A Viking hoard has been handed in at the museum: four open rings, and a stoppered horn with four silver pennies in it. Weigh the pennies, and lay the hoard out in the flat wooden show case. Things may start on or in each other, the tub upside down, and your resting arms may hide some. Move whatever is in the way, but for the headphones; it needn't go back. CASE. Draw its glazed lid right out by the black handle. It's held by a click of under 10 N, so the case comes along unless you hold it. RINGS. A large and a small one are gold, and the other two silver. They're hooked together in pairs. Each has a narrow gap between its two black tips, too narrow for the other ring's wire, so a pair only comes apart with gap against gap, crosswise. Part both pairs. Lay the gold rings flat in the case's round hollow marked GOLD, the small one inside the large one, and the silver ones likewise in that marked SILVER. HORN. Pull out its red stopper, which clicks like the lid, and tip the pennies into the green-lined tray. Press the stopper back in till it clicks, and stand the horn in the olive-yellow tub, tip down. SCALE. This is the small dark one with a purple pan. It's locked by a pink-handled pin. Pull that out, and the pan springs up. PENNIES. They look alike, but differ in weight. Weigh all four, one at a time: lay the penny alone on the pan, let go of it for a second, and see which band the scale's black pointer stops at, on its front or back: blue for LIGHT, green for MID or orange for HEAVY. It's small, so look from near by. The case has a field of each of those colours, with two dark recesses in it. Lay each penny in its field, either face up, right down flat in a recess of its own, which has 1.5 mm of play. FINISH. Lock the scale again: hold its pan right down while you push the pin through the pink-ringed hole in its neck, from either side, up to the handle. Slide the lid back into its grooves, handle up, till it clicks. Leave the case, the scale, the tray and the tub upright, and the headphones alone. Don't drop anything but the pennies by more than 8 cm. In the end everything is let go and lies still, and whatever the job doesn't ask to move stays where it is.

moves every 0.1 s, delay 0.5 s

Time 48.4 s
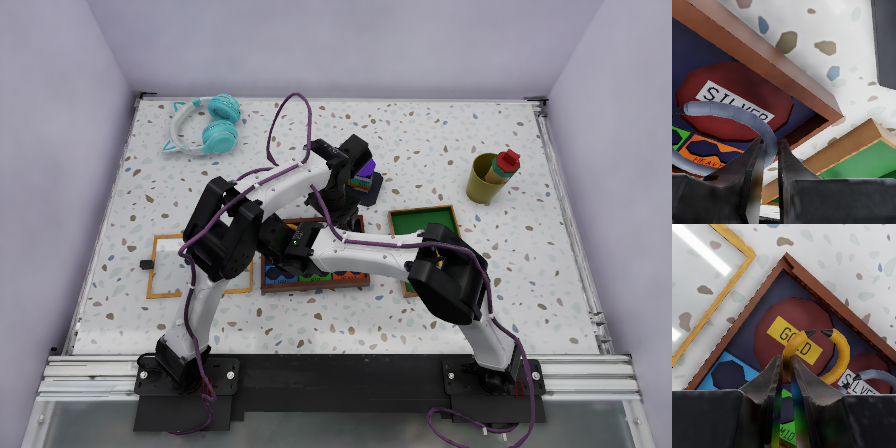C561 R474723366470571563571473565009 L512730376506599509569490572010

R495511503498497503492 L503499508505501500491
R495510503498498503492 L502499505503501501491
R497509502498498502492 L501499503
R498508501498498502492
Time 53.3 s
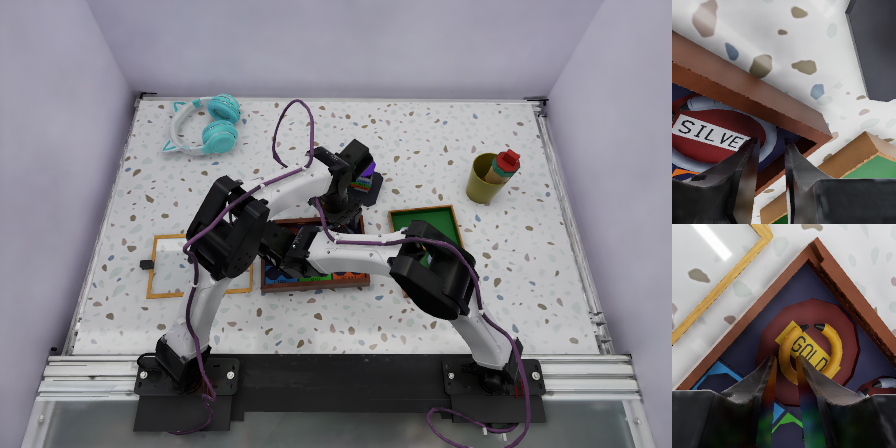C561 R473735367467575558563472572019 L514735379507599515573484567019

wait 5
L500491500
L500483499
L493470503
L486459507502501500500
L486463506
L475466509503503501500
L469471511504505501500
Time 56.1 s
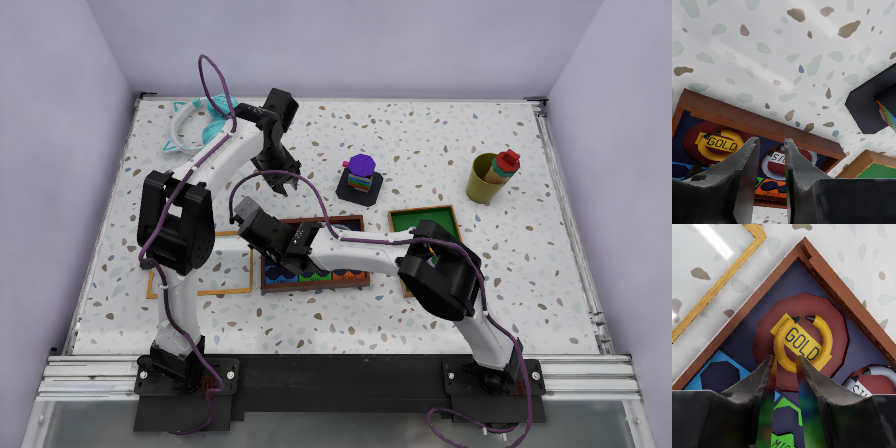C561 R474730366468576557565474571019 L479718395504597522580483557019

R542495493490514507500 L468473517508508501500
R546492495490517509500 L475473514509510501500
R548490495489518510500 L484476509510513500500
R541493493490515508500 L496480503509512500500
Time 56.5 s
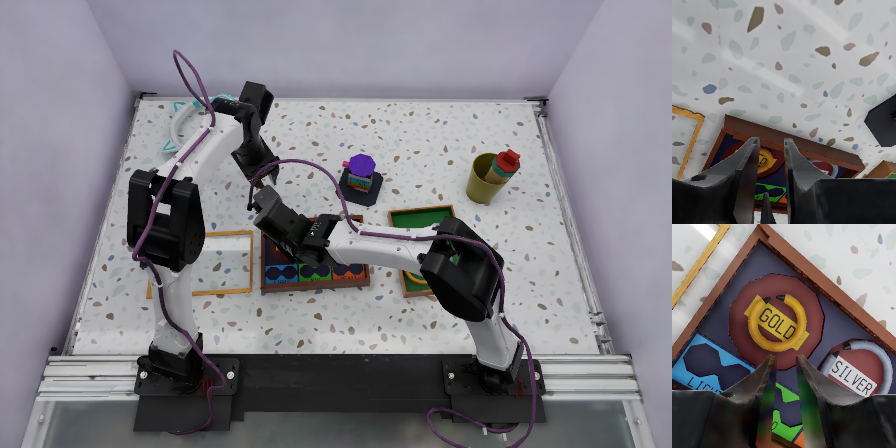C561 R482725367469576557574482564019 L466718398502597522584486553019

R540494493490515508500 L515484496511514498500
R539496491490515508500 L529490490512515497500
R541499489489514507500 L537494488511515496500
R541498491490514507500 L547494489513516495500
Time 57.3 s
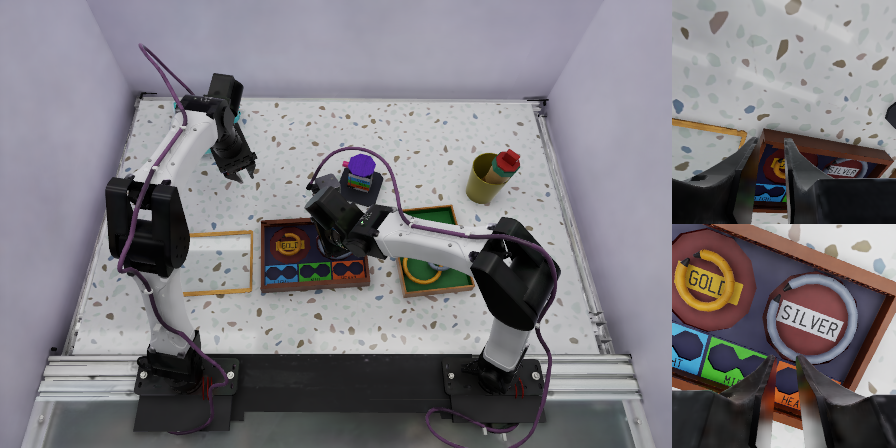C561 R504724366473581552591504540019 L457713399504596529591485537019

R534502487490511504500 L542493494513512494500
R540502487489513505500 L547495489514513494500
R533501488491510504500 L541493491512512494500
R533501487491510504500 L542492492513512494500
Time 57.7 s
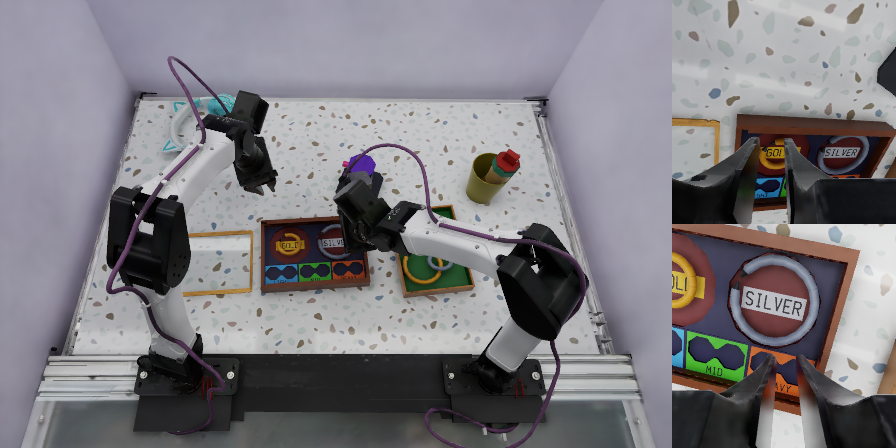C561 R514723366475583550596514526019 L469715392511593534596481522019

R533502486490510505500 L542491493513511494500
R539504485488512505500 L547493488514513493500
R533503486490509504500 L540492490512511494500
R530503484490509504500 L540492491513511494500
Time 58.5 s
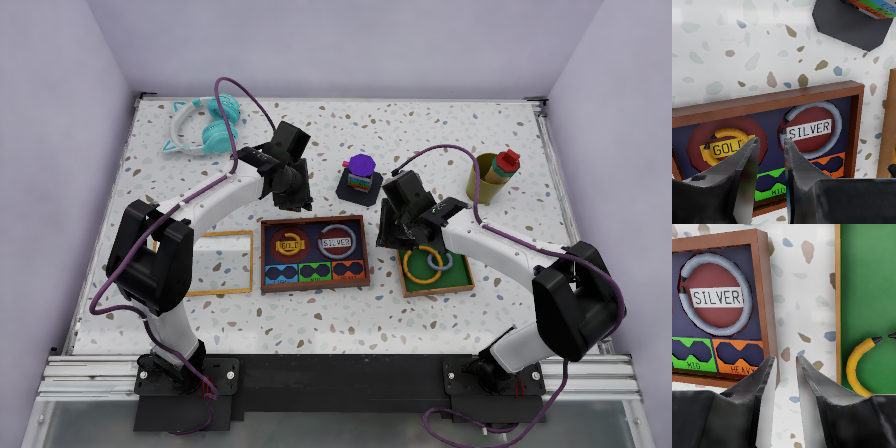C561 R531722366476586546596526501019 L489717384524588541597474499019

R528504481489509505500 L541491491513510494500
R535505481487511506500 L545493488514512493500
R529505482489509505500 L538494490512510494500
R526505480489508506500 L539495490512510494500
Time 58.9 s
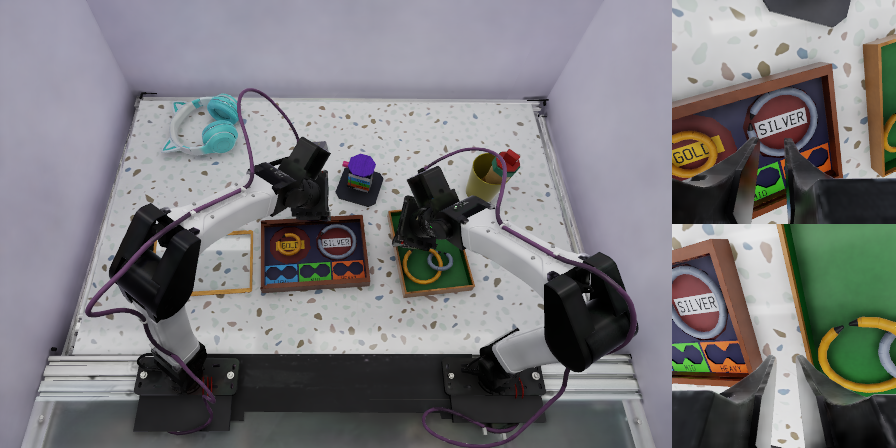C561 R540722366477587543594531488019 L500719378532585542595472486019

R526504478488508506500 L540497491512510494500
R532504480487510507500 L546500487512512494500
R525504480489507506500 L539503488510510496500
R522504479489506506500 L539505487510510496500
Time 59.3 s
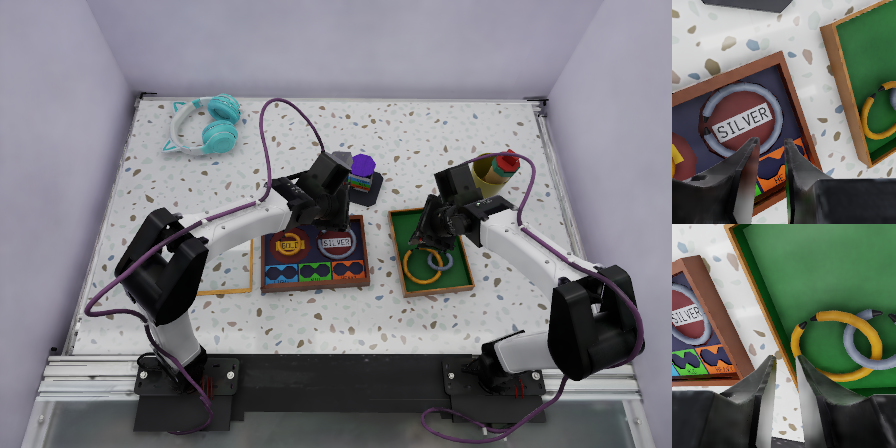C561 R551722366477589541589535473019 L513719372541580543591470470019

R521504479489506507500 L540504488510510495500
R526504479488508508500 L547502486512512494500
R520504480490506507500 L540501487510510495500
R511511481492502505500 L542499488510510494500
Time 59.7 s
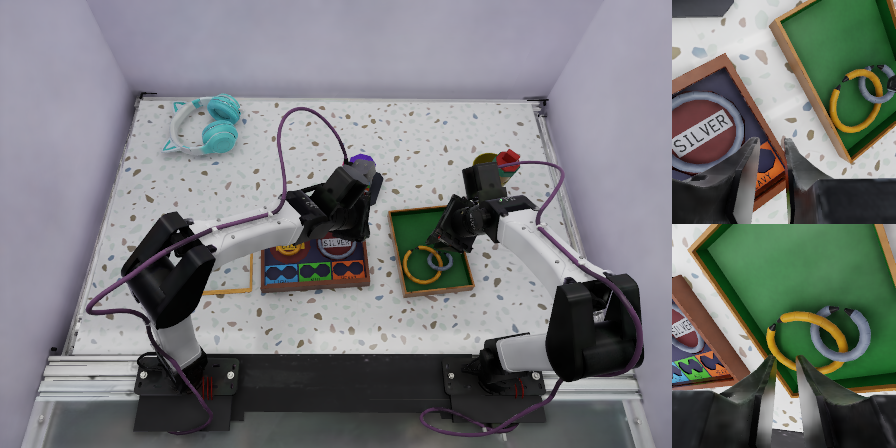C561 R560722365477590537583538459019 L523718367549575544585469458019

R503518482493498504500 L545494490511510493500
R503525483493498504500 L552493488513512492500
R503523485494498503500 L547490490511510492500
R501515489497498502500 L548487489512511491500
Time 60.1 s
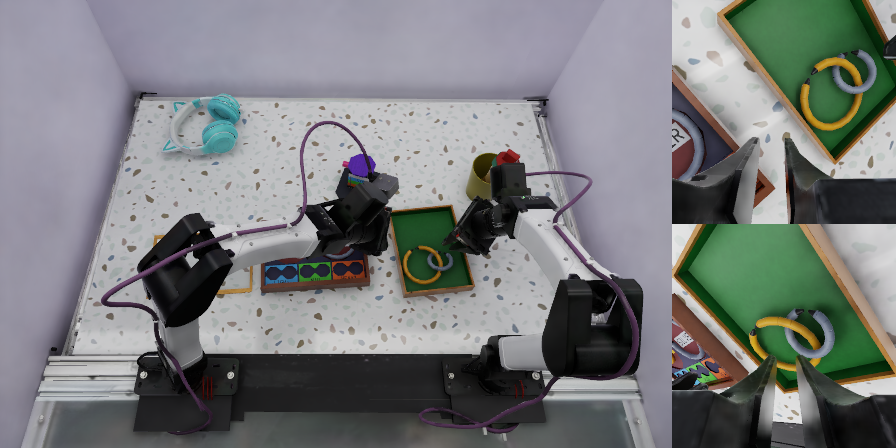C561 R569722364477591534575539447019 L533721362555572542580471447019

R499507492499497502500 L547485492511510490500
R498504492499497502500 L549486491512510490500
R498504490498497502500 L546488489510510491500
R498504489497498502500 L537488491509507492500
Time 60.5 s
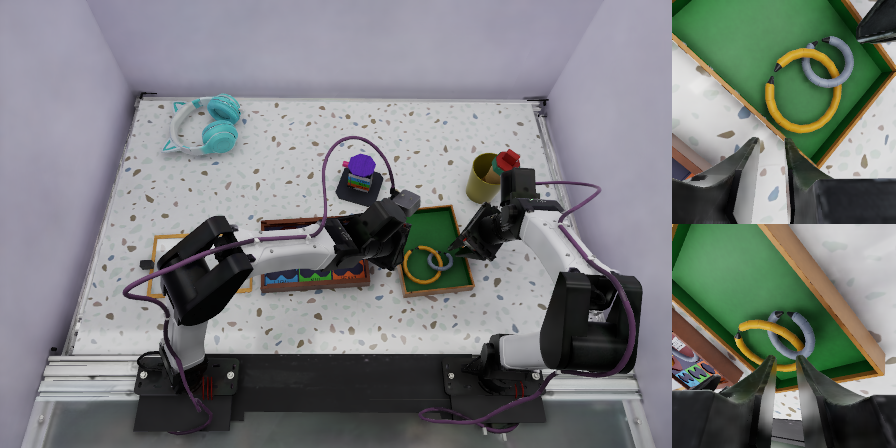C561 R572726362475592530572539442019 L542725356559570539573474437019

R498505489497498502500 L529491496507505492500
R498504490497498502500 L524494499506503492500
R499503492 L522497500506503492500
R499501495 L521498499505503492500
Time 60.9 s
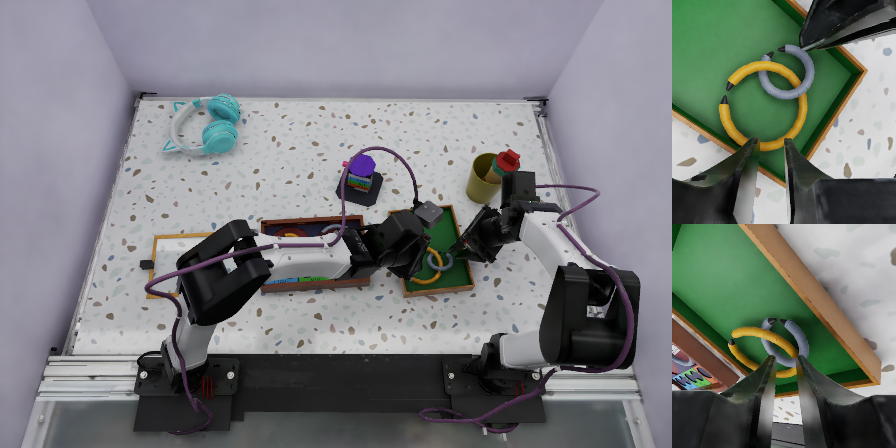C561 R572728362475592531572539442019 L551725353565566538566476429019

R499500495 L521497497505503493500
R499500496 L520497496505502493500
R500500497 L519498495504502493500
L518498496504502493500
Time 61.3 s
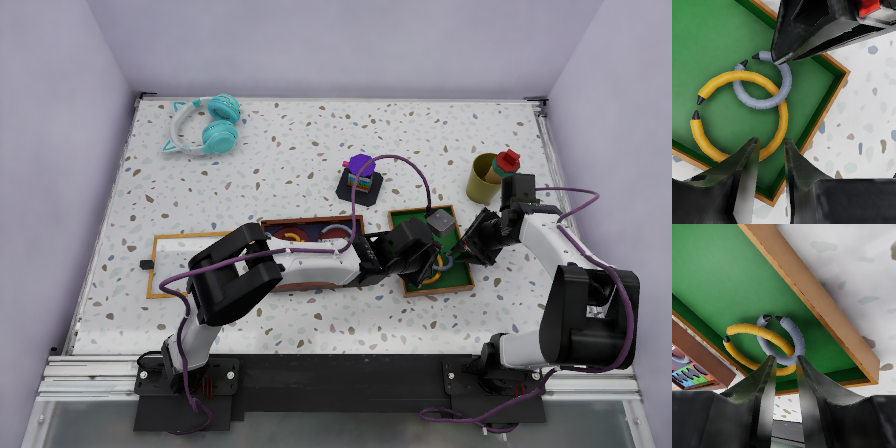C561 R572729361473592529572539443019 L557727350568564536561478424019

L516496498504502494500
L514495499504502494500
L513493498504501494500
L513492498503501494500
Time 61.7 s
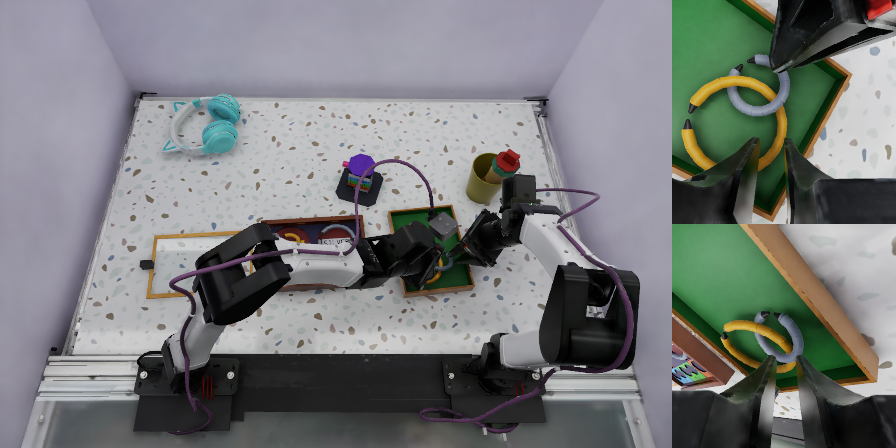C561 R572729360472592528572539443019 L559729350569563536560478423019

L512493497503501494500
L512494497503501495500
L510494497503501495500
L507497499502500497500
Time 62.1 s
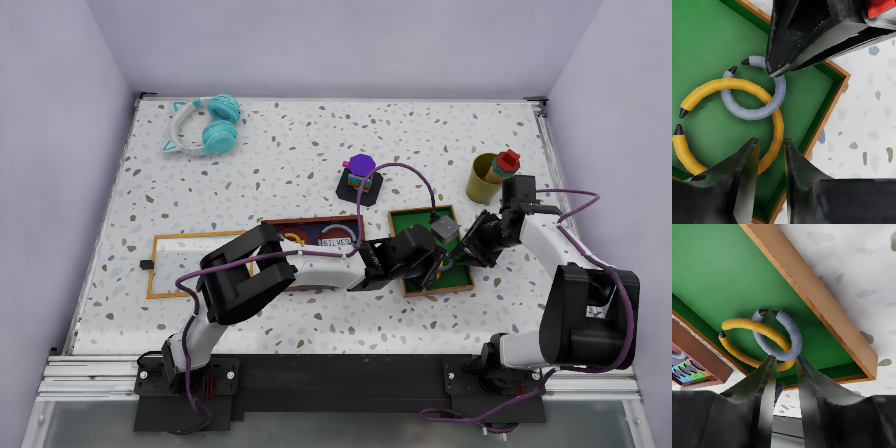C561 R572729359472592527572539443019 L560730350570562536559478422019

L503498501
L500500502
L499501501
L498502501
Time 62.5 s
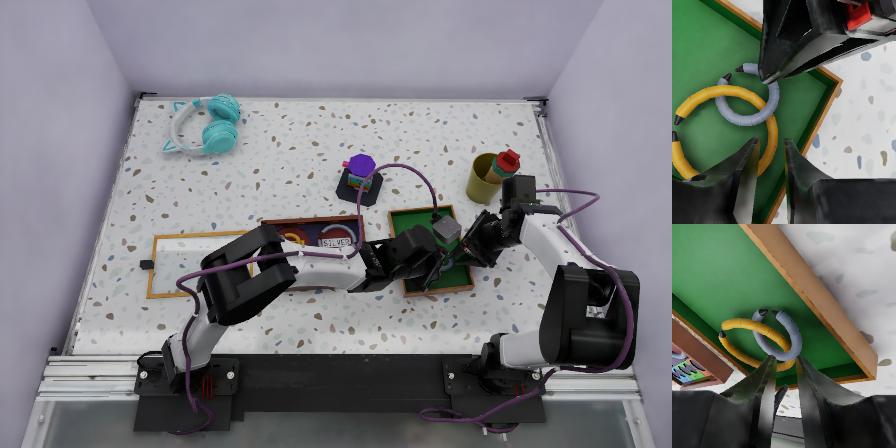C561 R572729359472592527572539443019 L562729349572560536558478421019

L498502500
L498502500
L498502500
L498502500
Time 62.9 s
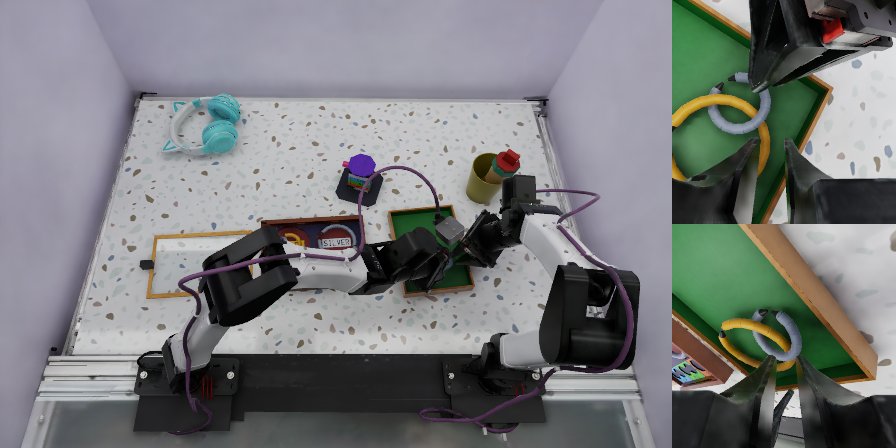C561 R572729359472592527572539443019 L563728349573557537557478421019

L498502500
L498502500
L498502500
R499505501501499500500 L499507499502500503500
R498509501 L499512500503499504500
R497512501501497500500 L500514500505499505500
R497514501500497500500 L501513499505499505500
R496514502500496500500 L503509499506499504500
R496512502500497500500 L503502500505499502500
R496511501501497500500 L504500502504500500500
R497511501 L504500502504500499500
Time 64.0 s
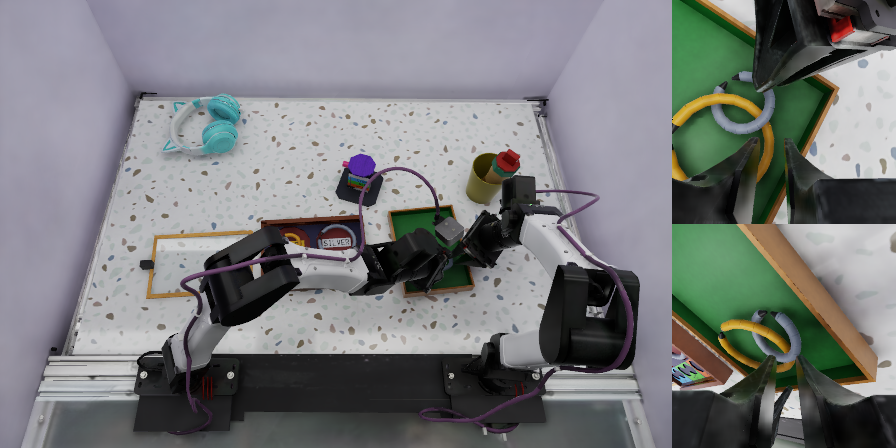C561 R572730359472592528572539443019 L563730350572558538558480421019

R497512501 L505502502503500499500
R497510501 L504502502
R497508501 L503501500
R497506501 L502501499
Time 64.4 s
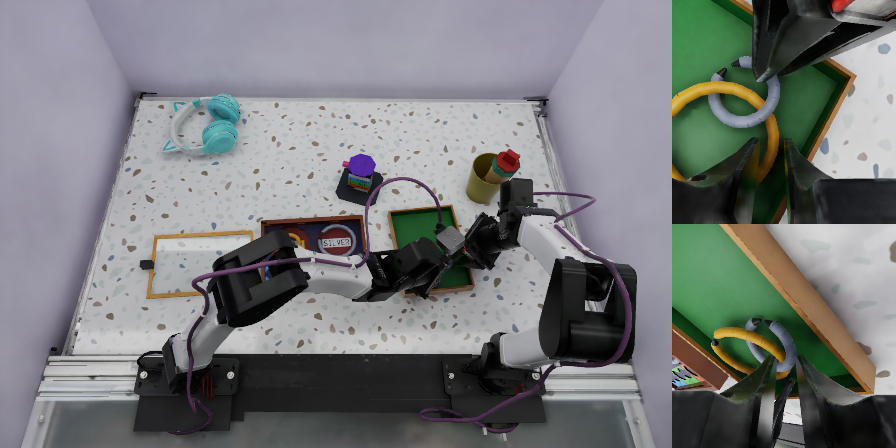C561 R572732359472592527573539443019 L562735349568560541560485421019

R497505500 L502502499
R497505499 L502502499
R497505499 L502501499
R497505499 L501501499
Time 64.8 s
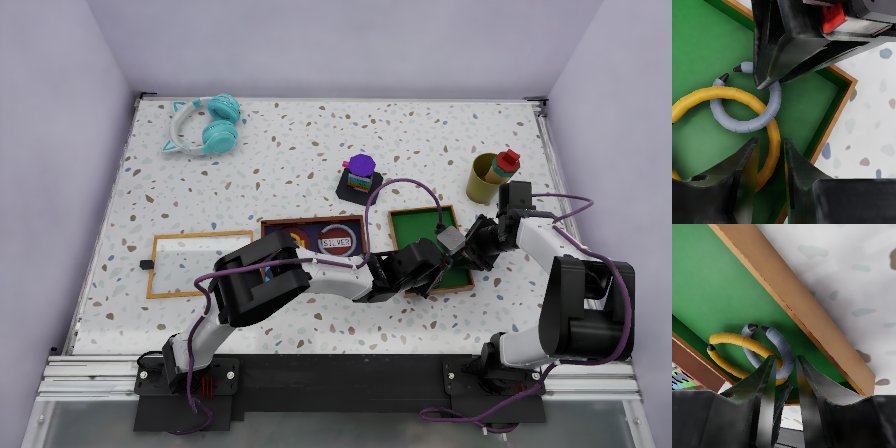C561 R572734359472592528573539444019 L563735350569559542560487421019

R497503499 L501501499
R498501500500499501481 L501501499500501500481
R498500500500499501481 L501502499500501500481
R499500500500500500490 L501501499499501500489
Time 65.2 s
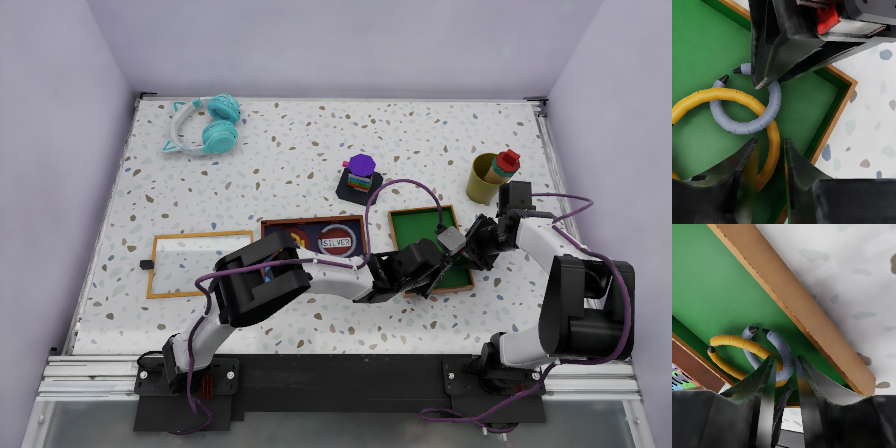C561 R572734360472592528573539444019 L563735350569558543560487421019

R500500500500500500491 L500501498499500501491
R500500500500500500492 L500501498499500501491
R500500500499500500492 L500501499499500501491
hold
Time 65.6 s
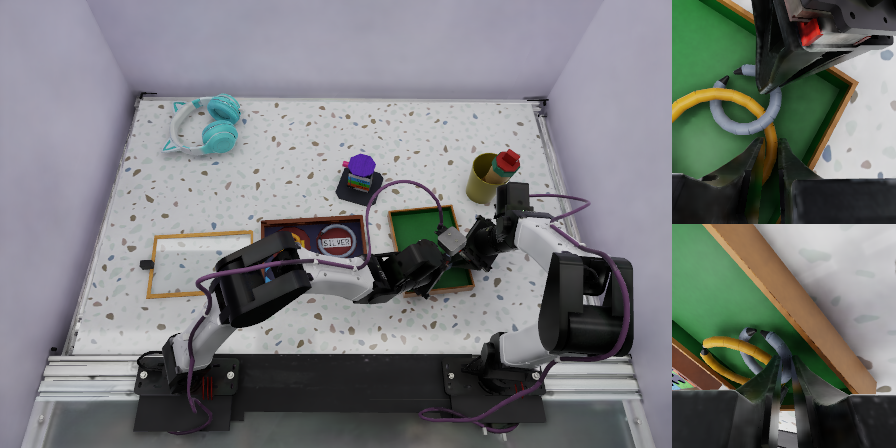C561 R571735359472592528574539445010 L563735350569558544560488421010

hold
hold
hold
hold
hold
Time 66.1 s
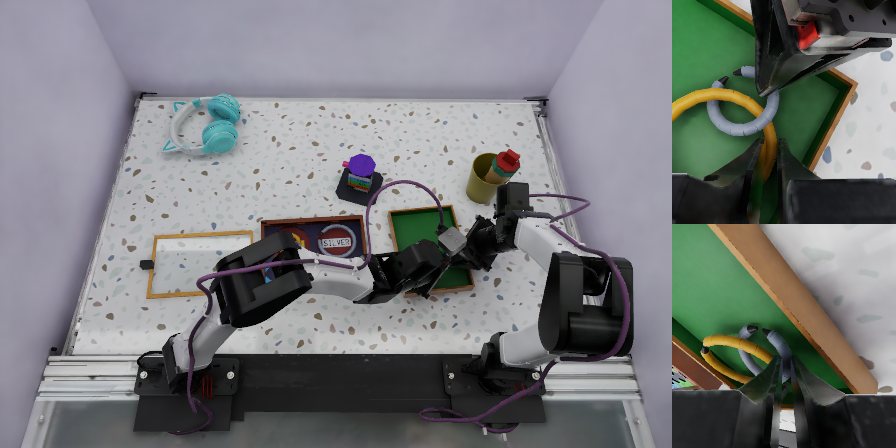C561 R571735359471592528574540446010 L563735350569558544560488421009

hold
hold
hold
hold
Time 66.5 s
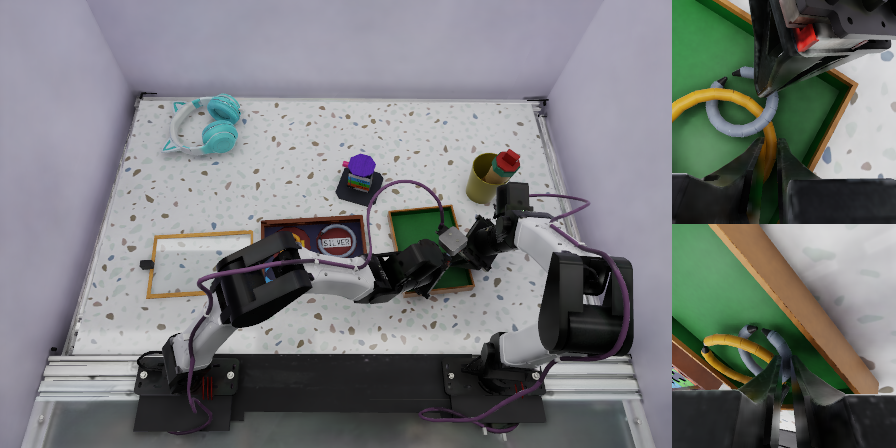C561 R571735360471592528574540446010 L564735350569558544560488421009

hold
hold
hold
R500495500499499499492 L497497498504502501491
R499490499498498499492 L496493497507503502491
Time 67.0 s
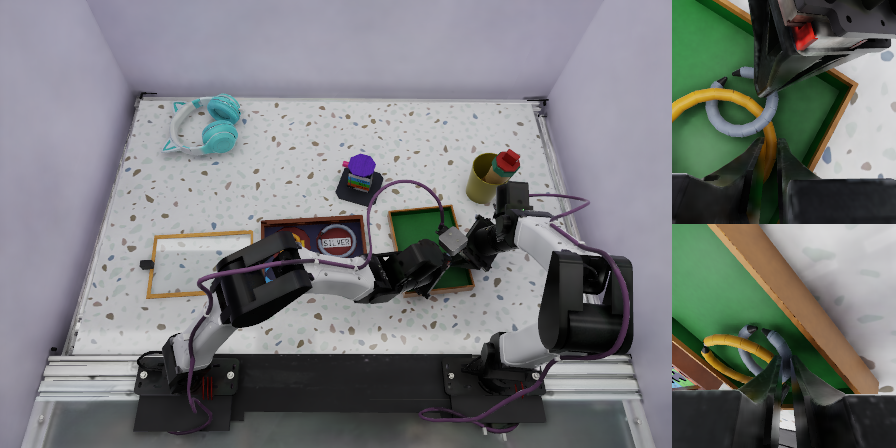C561 R571735360471592527574539445010 L564735350569558544560488421009

R496483498497495499492 L493488496512506502491
R495478499497494499492 L489483495516509503491
R492473499497491500492 L484479494519512503491
R490469502499490501492 L482474496521514503491
R488468503500488501492 L481473497522516503491
R487470501500488501492 L480473497523518503491
R486472499500487502492 L479475498522519503491
R486473498499487502492 L479476498522520503491
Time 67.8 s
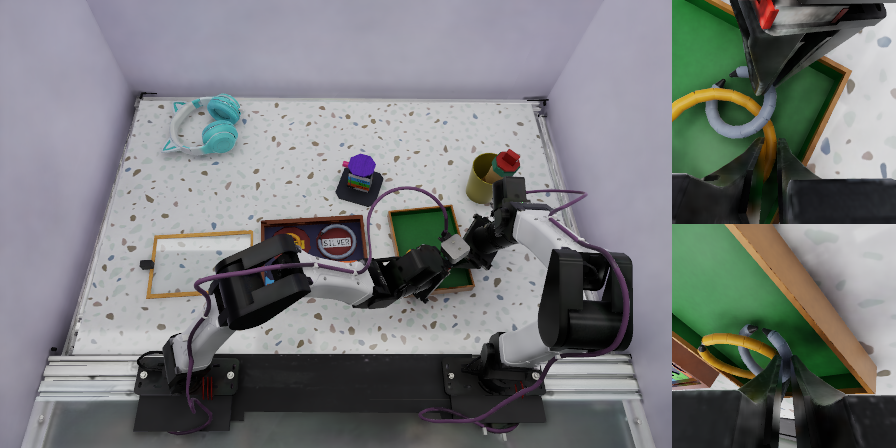C561 R570733357472594519577534446010 L562734348569557544555497417009

R485474497500486503492 L480477497521520504491
R484475497500485504492 L479477497520521505491
R482477495500484506492 L479477496519521505491
R481478494499484507492 L478477497519521506491
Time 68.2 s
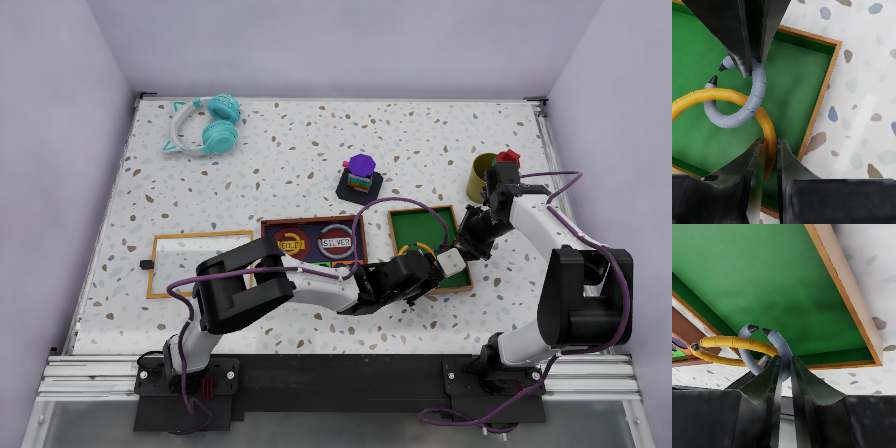C561 R567726357471595513584532455010 L556730347572554544542515411009

R478480493500483508492 L476478499519521507491
R478480492500482508492 L475478501519520508491
R477482492500481509492 L474478501518520508491
R476482491500481509492 L473478501517520509491
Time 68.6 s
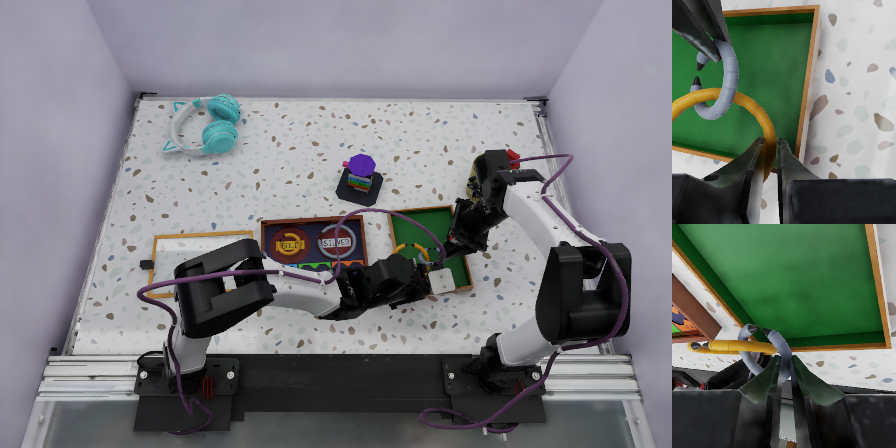C561 R563721357470595507589531467010 L550728344576554537522533408009

R475484491500480510492 L472480501517520510491
R474485490501479510492 L471481501516519511491
R474485490501479511492 L471483500515518511491
R474486491502479510492 L471486500514518512491
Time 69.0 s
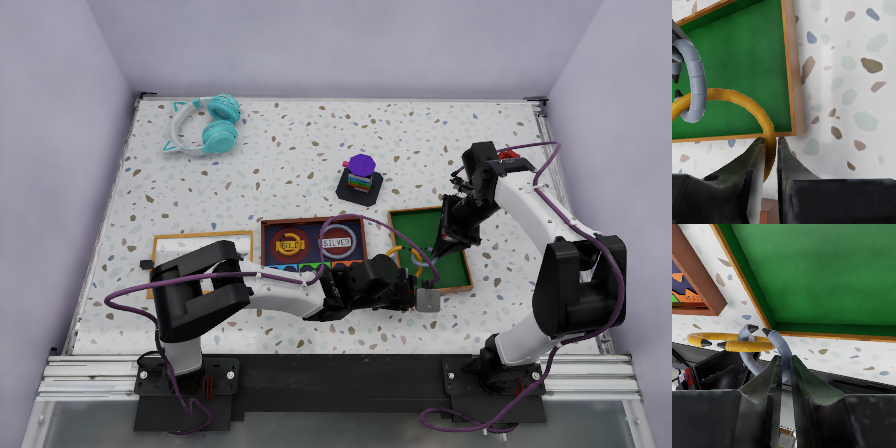C561 R557717355466594500592534482010 L542727341576558530499546411009

R476487491502480510492 L472488501513516511491
R477488492502481509492 L474489501512515511491
R479489492501483509492 L476490501510513510491
R480489493501484508492 L478490501509512509491
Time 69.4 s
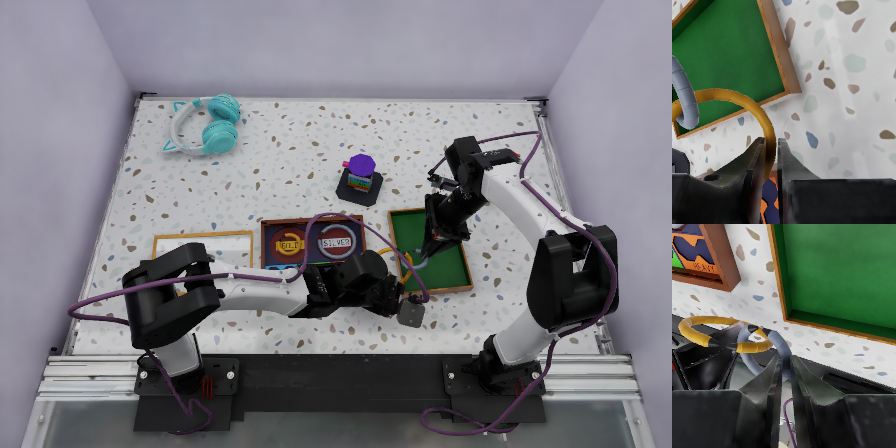C561 R551714354462592493592538499010 L535725340573564524479554418009

R482489493501485508492 L481489503508511507491
R483489494501486507492 L484487504508510505491
R484490494501487506492 L487485505508509503491
R486490494501489506492 L490484505507507502491
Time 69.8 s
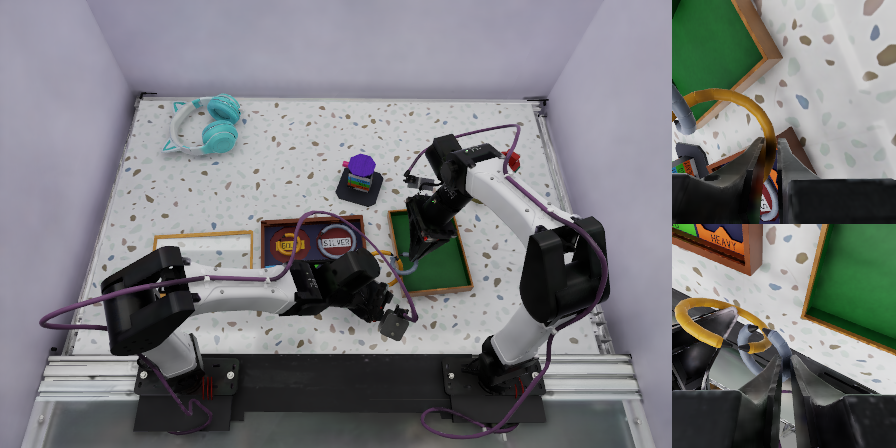C561 R543713351459590485588544520010 L526724338564574519456556430009

R489491495500492505492 L494484507506505499491
R490490495500493505492 L495484507506505499491
R489490496500493505492 L495484508506504499491
R488490495500492505492 L495485506506505500491
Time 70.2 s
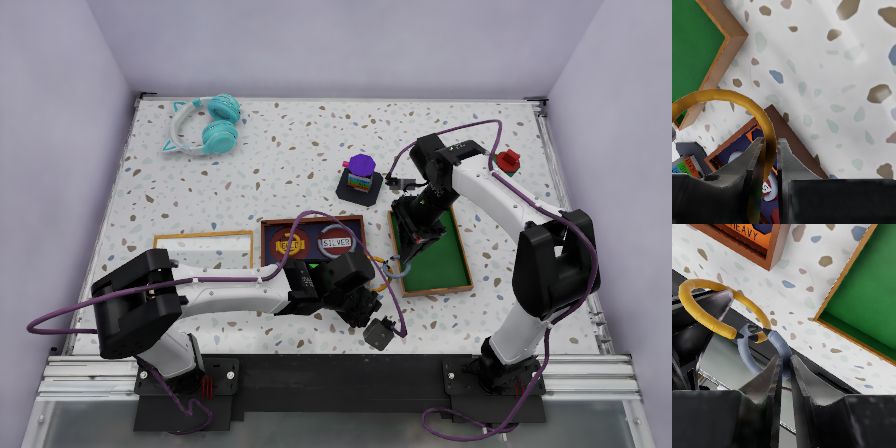C561 R539712350459589480582546534010 L519725336556581516442552437009

R488490495500492505492 L495485506506505500491
R491490496499495505492 L497485507505503499491
R494490497499497505492 L500484507505502497491
R496490497499499505492 L502484508504501496491
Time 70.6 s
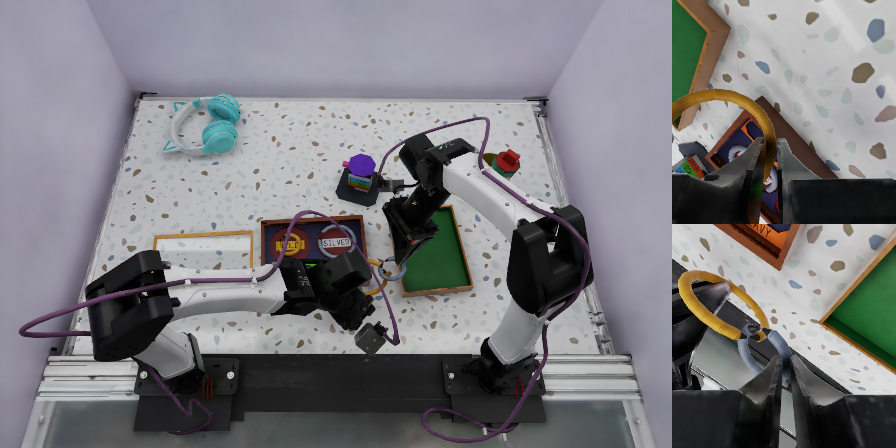C561 R536712349460589477578546541010 L516725336552584515436550442009

R496490498499500504492 L503484508504500495491
R496490498499500504492 L503484508504500495491
R496490498499500504492 L503484508504500495491
R496491498499500504492 L503486508504500496491
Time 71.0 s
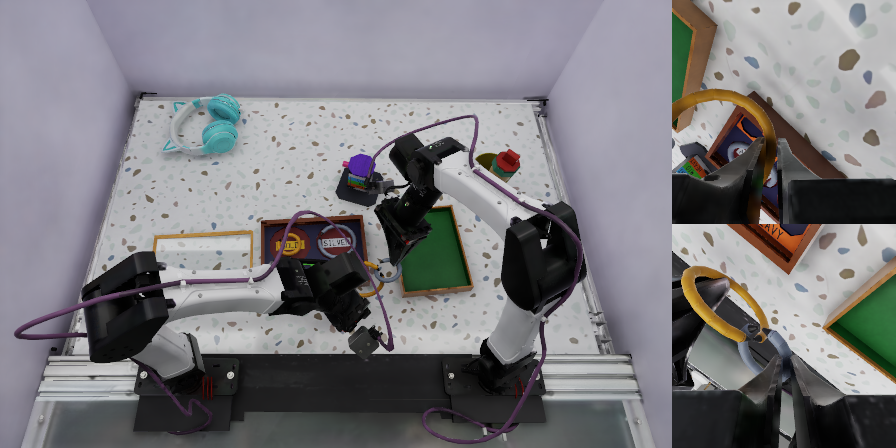C561 R534712349461589475575546547010 L514725335549586514431549446009

R498494498500500503492 L504489508503499496491
R499496499 L504493506502499497491
R500497500 L504495504502500497491
R500498500 L505495503
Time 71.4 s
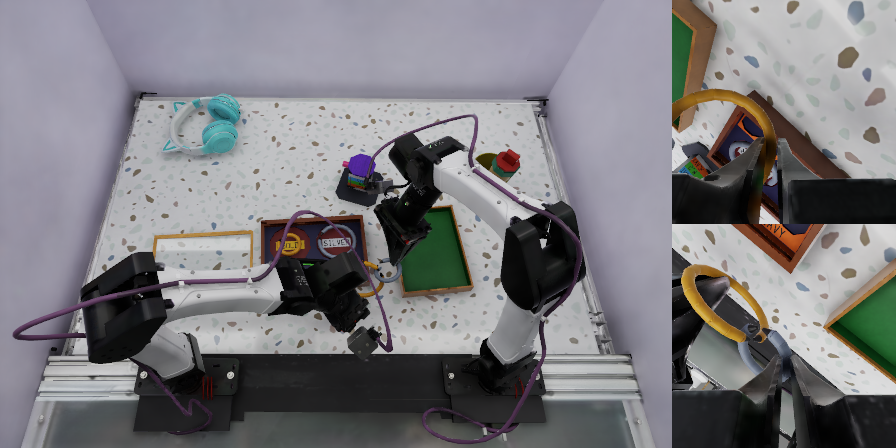C561 R533712348461588474574547548010 L514724335550586514431549447009

R500498500 L505495502
R500498500 L504497502
L503498501
L502499501
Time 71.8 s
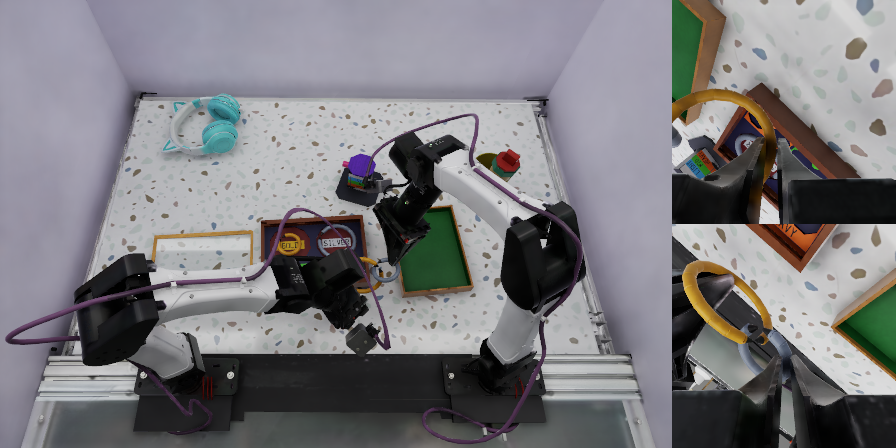C561 R532710348458587472573550547010 L513722336551585516431551448009

hold
hold
R501501499
R501501499
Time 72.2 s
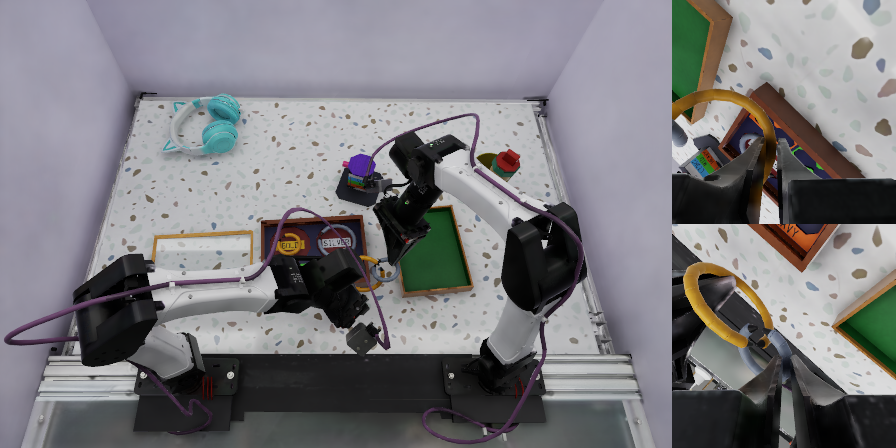C561 R532710348458587473572550548010 L514721337552584517432553449009

R501501500 L499502499
R501501500 L499502499
L499501499
hold
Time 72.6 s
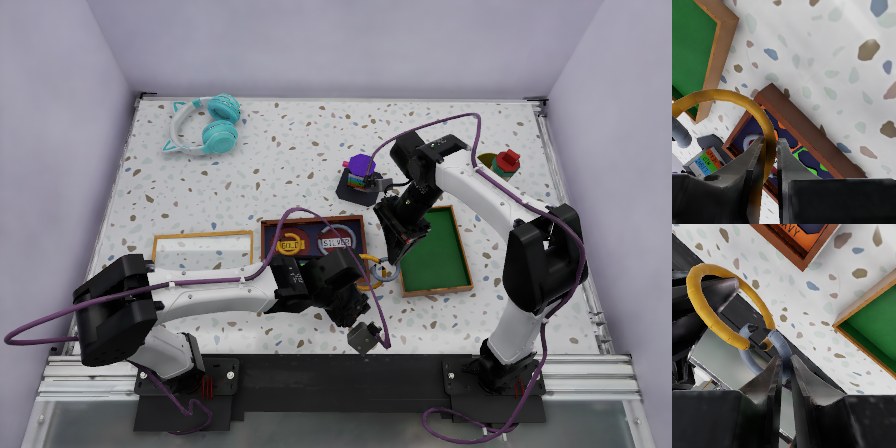C561 R532709348458587473572550548010 L515721337553583517433554449009

L499502499
R502500499
R502499498
R503498497
R503497497 L499502499
R502497497
R502498498
R502498497
R503498497
R503497497
R503497497
R503497496
R504497497
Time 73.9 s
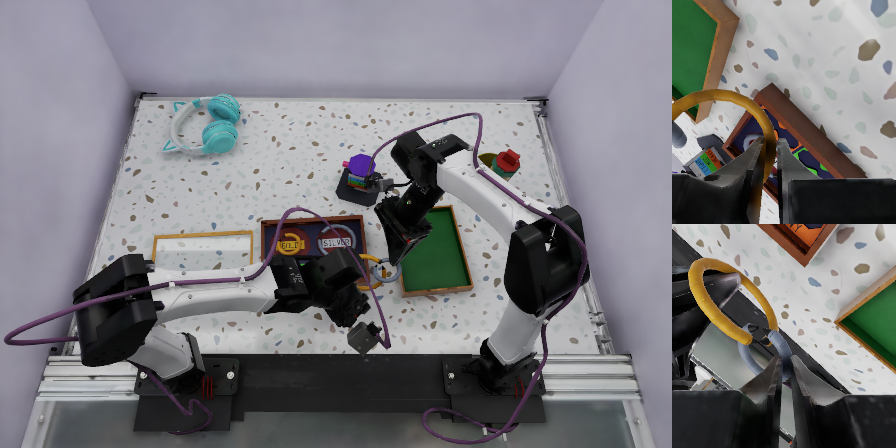C561 R533708347458587473572550548010 L515720337553583517433554449009

R504497497
R504497497
R505496496
R506495496
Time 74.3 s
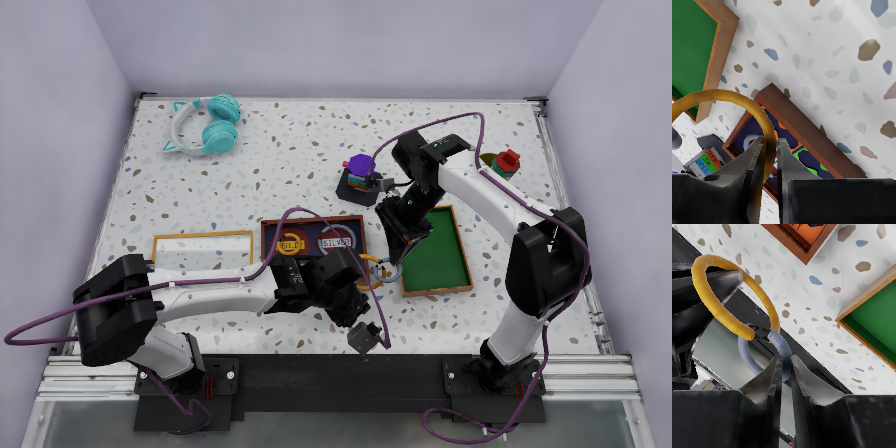C561 R533708347458587473572550548010 L515720337553583517433554449009

R507493495 L499501499
R508491493 L498502499
R506493494 L498502499
R505497497 L498502499
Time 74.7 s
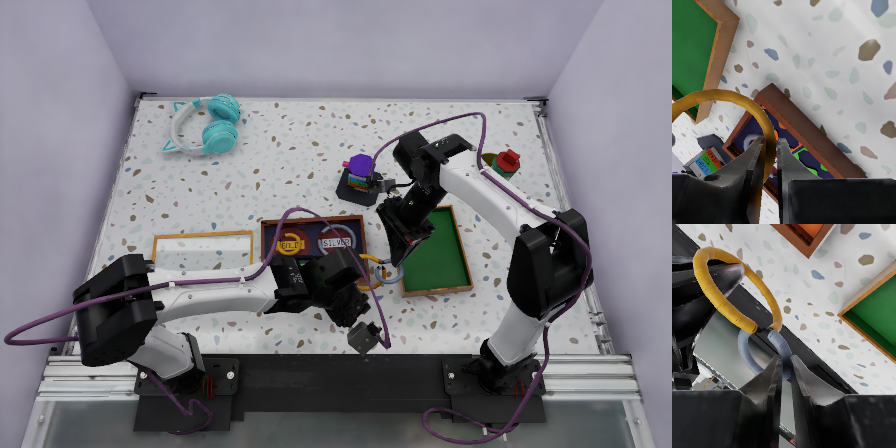C561 R533707346458587473572550548009 L515720337553583517433554449009

R503500499 L498501499
R503501500 L499501499
R502501500 L498501499
R502501500
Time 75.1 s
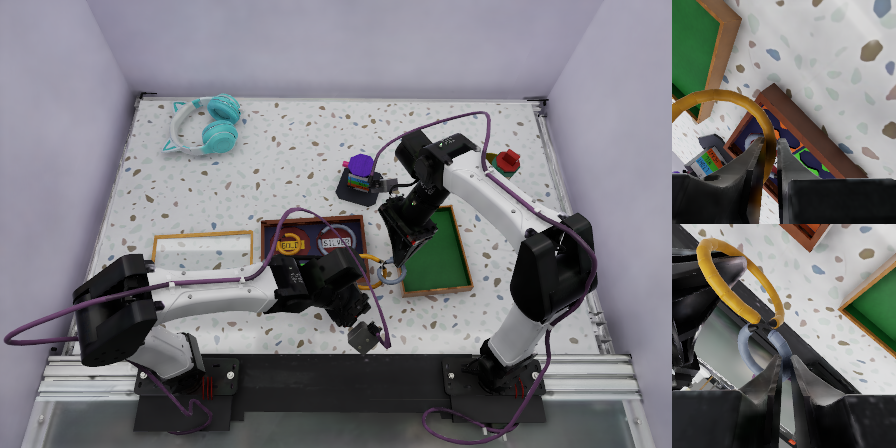C561 R534705345458587474572549549009 L515720337554582518433554449009

R502501500
hold
hold
hold
